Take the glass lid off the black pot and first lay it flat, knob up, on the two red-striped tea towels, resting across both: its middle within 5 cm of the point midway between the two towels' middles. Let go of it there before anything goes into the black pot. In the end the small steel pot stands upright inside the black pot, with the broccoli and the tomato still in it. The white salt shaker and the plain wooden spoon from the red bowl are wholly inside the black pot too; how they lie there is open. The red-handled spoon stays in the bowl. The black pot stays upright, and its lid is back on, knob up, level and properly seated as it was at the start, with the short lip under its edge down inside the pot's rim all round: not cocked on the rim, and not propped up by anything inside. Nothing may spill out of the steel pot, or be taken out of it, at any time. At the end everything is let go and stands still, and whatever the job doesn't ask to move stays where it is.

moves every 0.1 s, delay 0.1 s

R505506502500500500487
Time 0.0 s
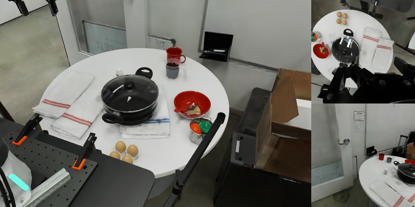C543 R417572419506600500401506513083e402468306

R509511504500500500487
R519522508500500501490
R527530512
R527528511
R529531512
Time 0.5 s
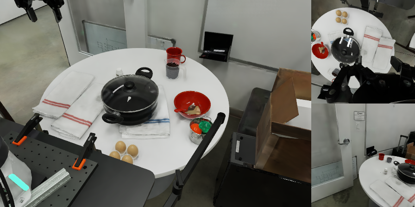C543 R421578421505600501401505514070e403467310

R530533514
R533535515
R535537516499499501500
R535538517
R536537518
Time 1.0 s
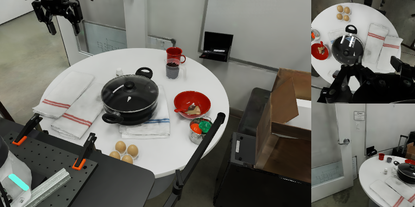C543 R431590425504600501401504514070e408467323

R536537520
R536537521499498501500
R536537521
R537538522
R537538522
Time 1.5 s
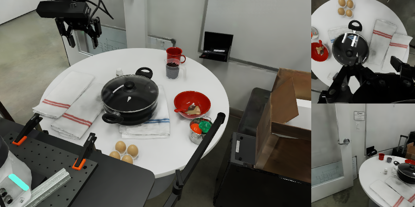C543 R442603429503600501401503514070e414469338

R537538522499498501500
R537539521
R537539522
R537539522
R537539522499499501500
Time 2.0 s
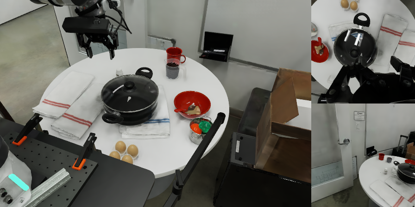C543 R453617434502600500401502514070e423475352

R537540522
R536538522
R527529518
R524525517500499501500
R521521515
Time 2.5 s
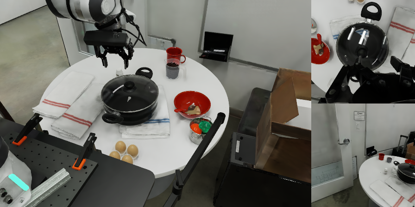C543 R464630439501600499401501514070e430483364

R521519515
R519517513
R517515512
R513511510
R512509510
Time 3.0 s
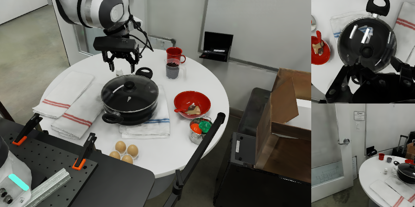C543 R469636441501600499401501513070e434488369

R511508509501499501500
R511508509
R511508508
R511509509
R509507508
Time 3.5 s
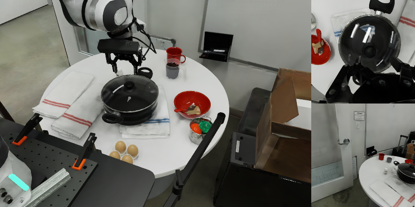C543 R472638442501600499401501513070e436490371

R507505508
R505503507
R504501506
R504501506
R504501506
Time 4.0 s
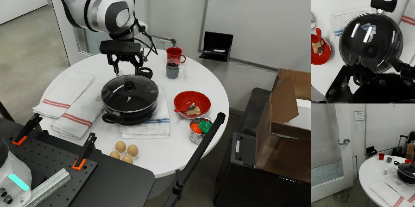C543 R473640443500600499401501513070e437492372

R504501505
R503501503
hold
hold
hold
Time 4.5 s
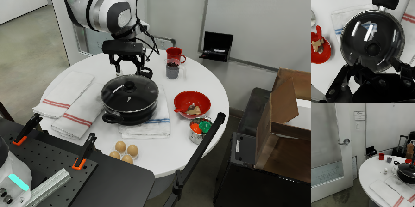C543 R474640444500600500401500513070e438493372

R498499500
R498499500
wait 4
R500507498
R500514497
R500522497
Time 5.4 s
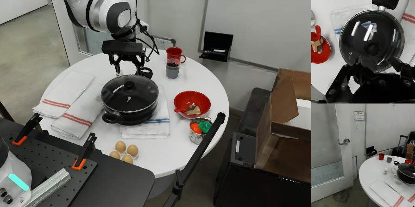C543 R474640444500600499401500512070e438493373

R501527498
R501527499
R502524500
R503519501
R503515502
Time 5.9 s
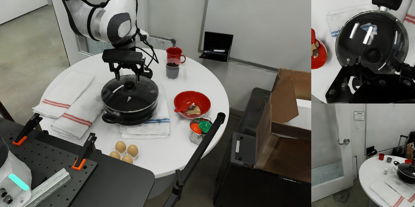C543 R473648443499600499401499513070e440497376

R503512502
R503511502
R503511502
R503512502
R503509502
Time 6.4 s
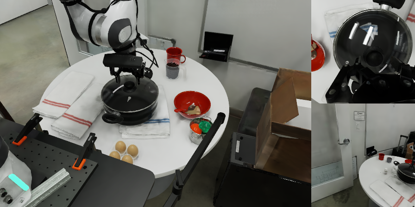C543 R473652442499600499401499513070e441500377

R503507502
R504504502
R504502502
R503502501
R503502501
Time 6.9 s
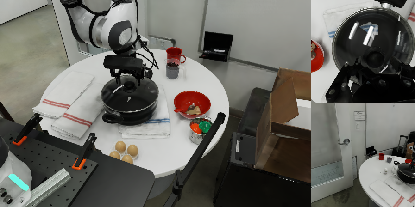C543 R473654443499600499401499513070e441501378

R502502501
R502502500
R502501500
hold
hold
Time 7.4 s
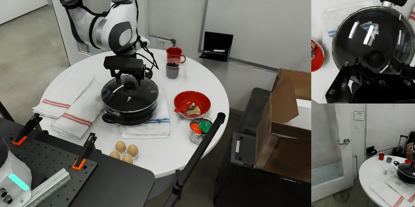C543 R474654443499600500401499513070e442501378

hold
hold
hold
hold
hold
hold
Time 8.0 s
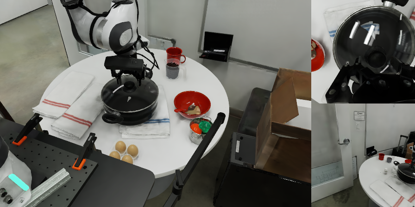C543 R474654443499600500401500513070e442501379

R499500500500500500460
R499500500500500500460
R499500500500500500460
R499500500500500500460
R500500499500501500460
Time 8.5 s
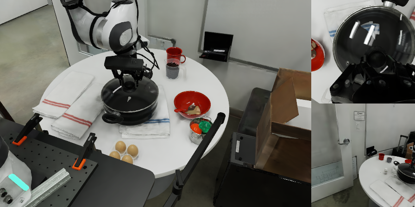C543 R474654443500600500401500512047e442501379

R500500499500501500460
R500500499500501500460
R500500499500501500460
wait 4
R500496500
R500492500
R500488500
R500485501
R500474501
R499463501
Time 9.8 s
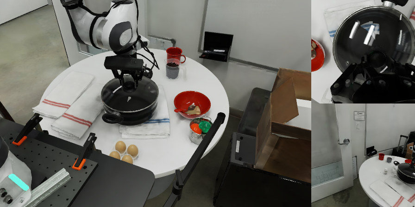C543 R474654443500600500401500513046e441501378

R486457504
R473453506
R468457505
R458467505
R453476504
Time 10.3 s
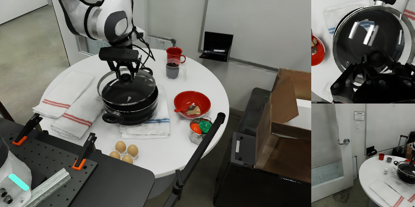C543 R469646447500600501401500513046e437497377

R451483505
R450486506
R451486507
R452485508
R453485509
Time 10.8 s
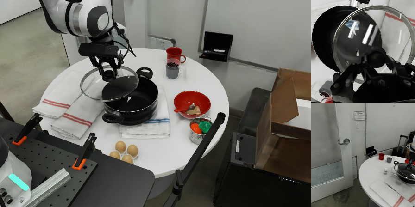C543 R451646450500600499401500514046e429495378

R453485509
R454485509
R454485510
R454486510
R454486511
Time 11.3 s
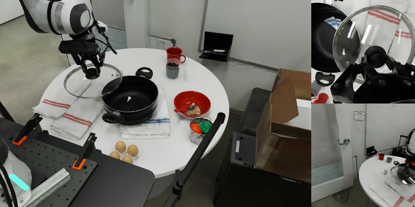C543 R433646454499600499401500514046e421495380

R454489512
R455491513
R456493515
R463507514
R471521514
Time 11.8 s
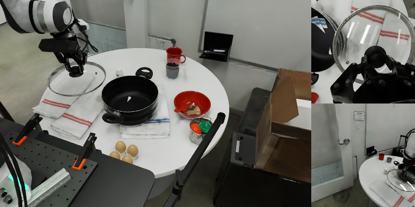C543 R415646457500600500401500514046e413495382

R478530513
R489539512
R496543512
R500543511
R501530512
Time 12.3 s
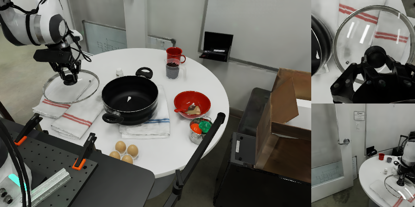C543 R408659458499600498401500514046e410504388

R500525512
R499519513
R498516512
R498514511
R498511511
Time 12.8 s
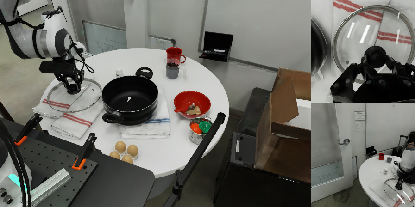C543 R408671458500600498401500514046e410514394

R498506510
R498503510
R498502510
R498502510
R498503509
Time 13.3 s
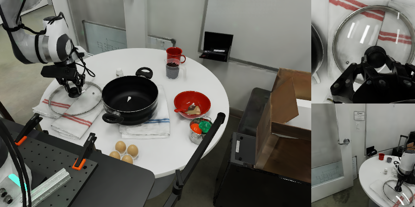C543 R408676458500600498401500514046e410518396

R498504509
R499502509
R499499509
R499496508
R499496508
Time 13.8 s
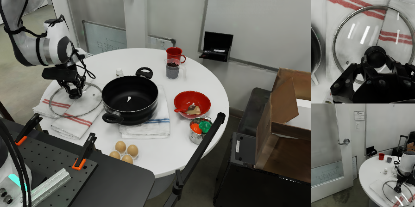C543 R408678459500600499401500514046e410520396

R499496508
R499496507
R499497504
R499498502
R499498499
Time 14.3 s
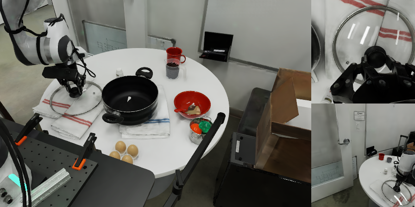C543 R408677461500600500401500513046e410520396

R499499499
R499499498
R499499498
R499499498
R499499498
R499499498
R499499498
R499499499
R499499499
hold
R499498500500500501525
R499498500500500501525
R500498500500500501525
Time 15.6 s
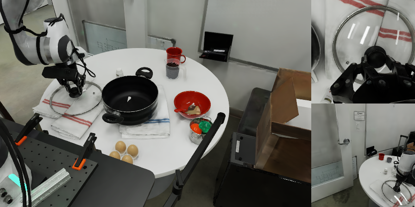C543 R408677461500600500401500513049e410520396

R500499499500500500519
R501502496499500500510
R501504495
R501504495
R501504497
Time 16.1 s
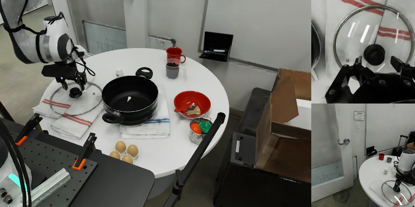C543 R408676461500600500401500513071e410519396

R500503498
R500503499
R500502500
R500502501
R500502502
R500494502
R500486502
R501468503
R503451503
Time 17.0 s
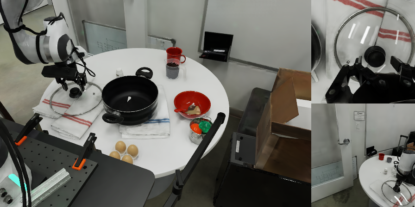C543 R408676461500600499401500513071e410518396

R514445509500494500500
R524446514499487500500
R534462518499483500500
R539478522499481501500
R536491523499482501500
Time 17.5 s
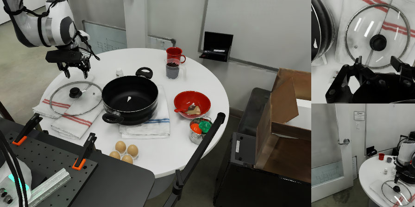C543 R415661466500600500400500502071e414510392

R535499528499481501500
R533503532499480500500
R530505534500481500500
R531507536500481500500
R533507537500480501500
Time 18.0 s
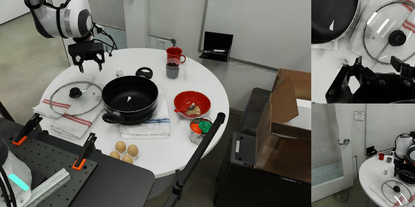C543 R429658474500600500402500480071e424513392

R532507536500481501500
R534507538500481501500
R534507538500481500500
R532507538500481500500
R528507536500483500500
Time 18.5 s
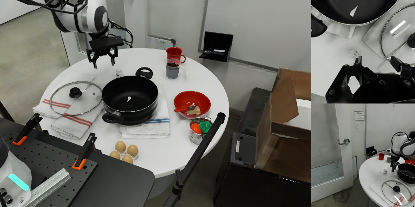C543 R443658484500600499409499458071e432521393

R523508532500485501500
R518507528500488501500
R514507525500489500500
R510506522501491500500
R506505518501493500500
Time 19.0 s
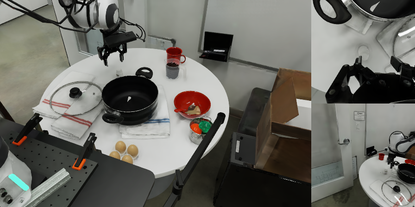C543 R452659492500600499416499445071e436530395

R504505515501494500500
R504504514500494500500
R504503514500494500500
R505503514500494501500
R505503514500494501500
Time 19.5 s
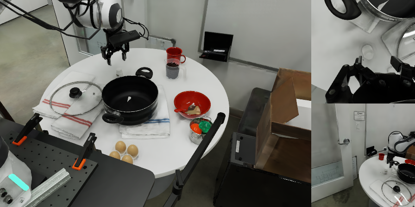C543 R455660495500600499420499440071e437534395

R503503512500496501500
R500503510501497500500
R498503509
R496503508
R496502508
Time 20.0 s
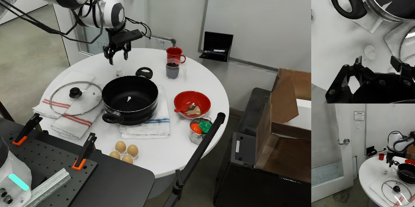C543 R457660496500600498421499439071e438536395

R497502508
R497502507
R498502505
R499502503
R499501501
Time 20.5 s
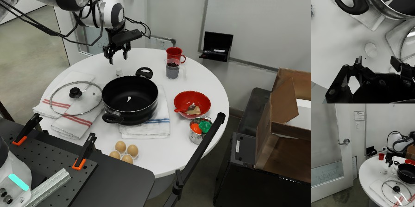C543 R456660498500600500422499437071e437538396

hold
R501499499
R501499498
R501499498
R501499498
R501499498
R501499498
R501499498
R501499498
R501499498
hold
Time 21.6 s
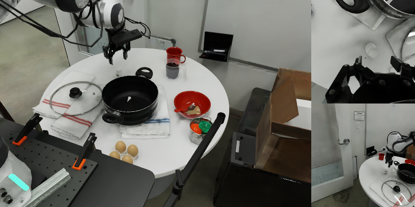C543 R456661498500600500422499437071e437539396

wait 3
R499505500
R498512501
R498526503
R497537504
R499536507
R500536509
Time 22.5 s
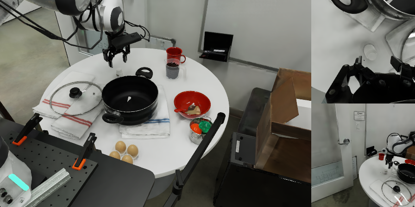C543 R455665497500600498422499437071e437542396

R502532511
R503528512
R503525511
R503521510
R502516510
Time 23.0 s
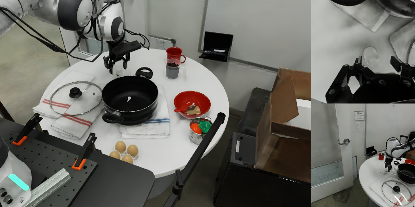C543 R455675497500600498422498437071e435551397

R502514509
R502514508
R502515507
R502516507
R502514506
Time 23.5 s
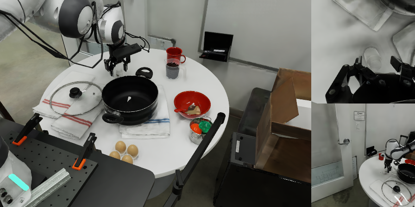C543 R455678498500600498422499437071e435556397

R502511506
R502508506
R501506506
R501505506
R501504506
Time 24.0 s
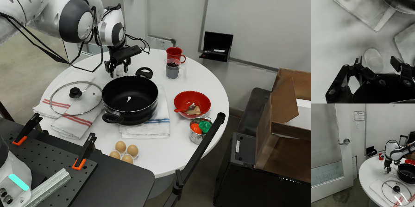C543 R455681498500600498423499437071e434559397

R501502505
R501500504
R500499503
R500498502
hold
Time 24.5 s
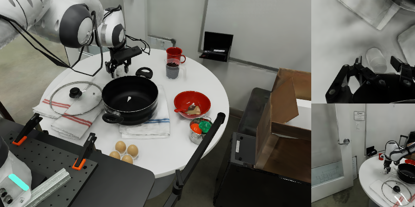C543 R456682499500600499422500437071e434562396

hold
hold
hold
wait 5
R499500499500500501460
R499500499500500501460
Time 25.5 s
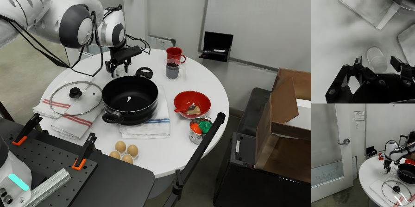C543 R455682500500600499422500437069e434562396

R499500499499500500460
R499500499499500500460
R500500499500500500460
R500500501500500500460
R500500500500500500462
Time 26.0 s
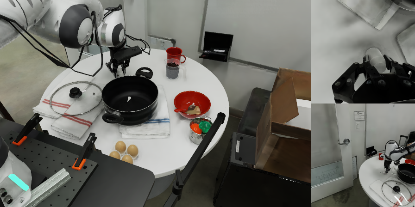C543 R455682499500600499422499437038e434562396

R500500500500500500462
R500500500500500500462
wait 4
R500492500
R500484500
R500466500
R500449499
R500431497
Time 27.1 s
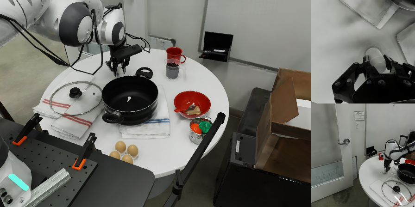C543 R455679500500600499422500437036e434559397

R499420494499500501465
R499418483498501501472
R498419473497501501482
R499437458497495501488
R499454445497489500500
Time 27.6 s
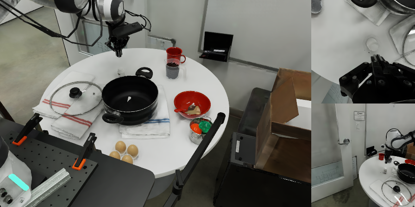C543 R456652503500600502424501435001e436538396

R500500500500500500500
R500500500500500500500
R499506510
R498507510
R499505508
